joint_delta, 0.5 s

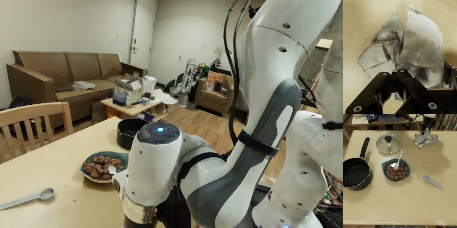R joints 26 16 10 -143 -7 160 24, 370 287 83, 0 1 -100, -33 94 1, 48. Camera 287 525 572, 25 -88 -40, -92 -35 20

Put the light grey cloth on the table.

R502489498493498492504461
